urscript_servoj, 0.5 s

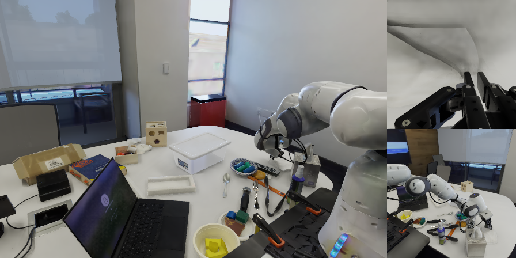R joints -32 93 -23 -46 16 161 45, 582 -595 22, 19 -41 -89, 98 8 17, 13. Camera -77 576 662, 73 -59 -36, -62 -79 4
servoj([-0.5650, 1.6179, -0.3938, -0.8004, 0.2867, 2.8055, 0.7924])
rq_move(218)

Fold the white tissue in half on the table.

servoj([-0.5175, 1.4549, -0.4046, -0.9729, 0.2989, 2.7747, 0.8001])
rq_move(254)
